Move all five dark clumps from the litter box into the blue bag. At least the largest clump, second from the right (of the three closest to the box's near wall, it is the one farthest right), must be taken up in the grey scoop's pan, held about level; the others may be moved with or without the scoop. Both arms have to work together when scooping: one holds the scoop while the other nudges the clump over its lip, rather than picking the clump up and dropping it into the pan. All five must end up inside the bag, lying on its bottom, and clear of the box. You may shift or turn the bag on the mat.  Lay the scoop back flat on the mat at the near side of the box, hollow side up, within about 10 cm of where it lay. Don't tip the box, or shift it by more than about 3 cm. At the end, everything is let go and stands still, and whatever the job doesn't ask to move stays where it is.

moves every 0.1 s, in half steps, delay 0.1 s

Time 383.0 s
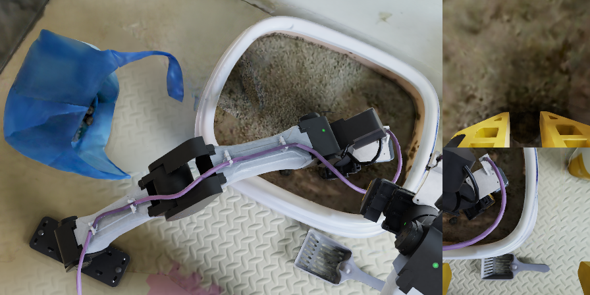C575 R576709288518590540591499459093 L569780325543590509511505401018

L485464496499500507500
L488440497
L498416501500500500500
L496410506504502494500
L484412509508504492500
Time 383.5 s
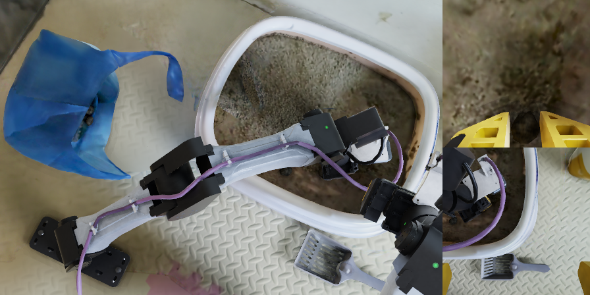C575 R576709288518590540591499459093 L566777324536593506510502401018

L455414513508506499500
L436402517511506500500
L447384519512508493500
L447370528516506491500
L441370530516508491500
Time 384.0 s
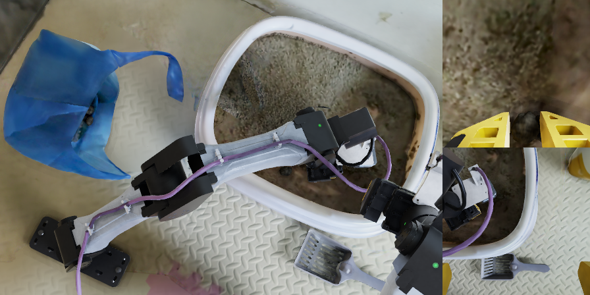C575 R576709288518590540591499459093 L556776322527596502507501400018

L431382526515508495500
L422386526515508500500
L418388527516508502500
L414388527516508502500
L432402523517508499500
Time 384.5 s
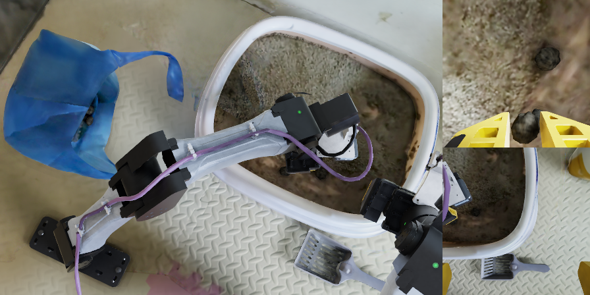C575 R576709288518590540591499459093 L543767323521598501504501400018

L428404525518508501500
L423404525519508503500
L409402527518508505500
L424408527518508501500
L422408526520508502500
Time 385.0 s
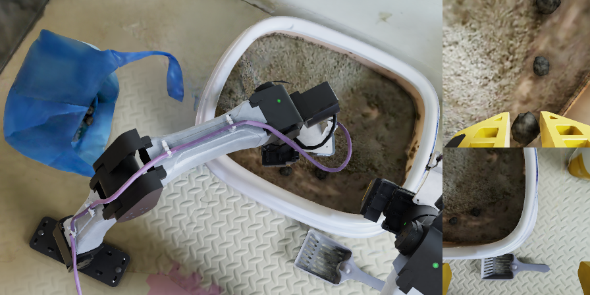C575 R576709288518590540591499459093 L530760324514599501501501400018

L416412523519510505500
L403412523519510509500
L421418524519508505500
L415420526519508505500
L410424524520510506500
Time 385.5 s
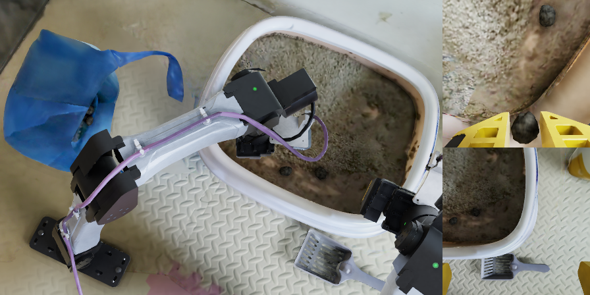C575 R576709288518590540591499459093 L517753326506600503497503400018

L396424526520512511500
L388428529523512512500
L386436530523514514500
L392444528523514514500
L395454529523514514500
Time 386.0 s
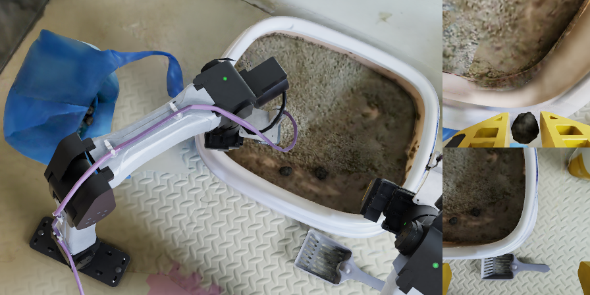C575 R576709288518590540591499459093 L501749329496600506492505400018

L395462529524514516500
L390468528525514517500
L392472532527514517500
L395474535529514516500
L404476540530514513500
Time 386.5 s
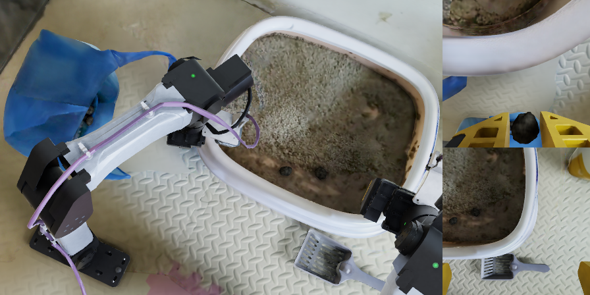C575 R576709288518590540591499459093 L482751331482598508486506401018

L412482547532514512500
L415486550534514513500
L419488550534514513500
L423494553536514517500
L425498559538514518500
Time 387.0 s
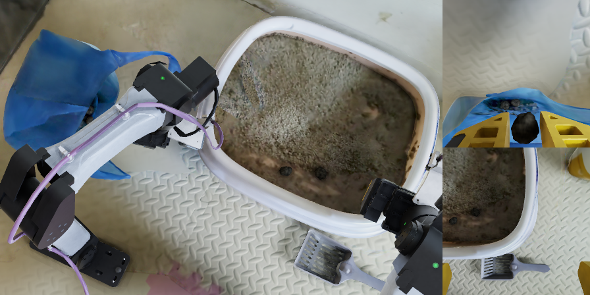C575 R576709288518590540591499459093 L464756334469594513481507402018

L430498559538512518500
L437502560537510519500
L447500563538510518500
L454498559536508517500
L460494554533508516500
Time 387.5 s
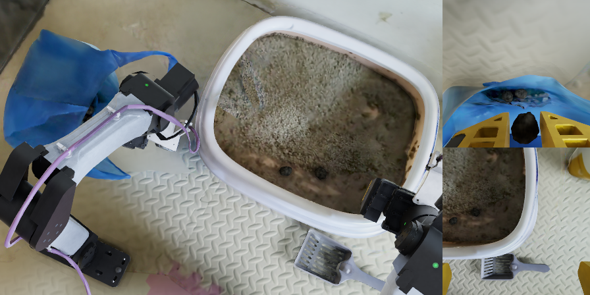C575 R576709288518590540591499459093 L452765338457588520475510404018

L470486550532506512500
L473486542526506510500
L474486535522504510500
L474488531519502509500
L475488528517502510500
